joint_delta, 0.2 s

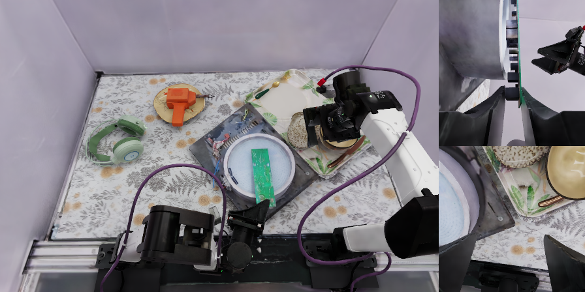R joints 7 80 73 -59 -2 -2, 289 -267 179, 41 6 -91, 15 -99 0, 84. L joints -95 122 35 84 -76 -99, 126 -87 95, 95 -31 -2, 5 7 100, 17. Camera -127 25 847, 51 2 -86, 0 -100 -2

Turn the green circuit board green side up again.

R500500500500500500501 L500498499501501505483
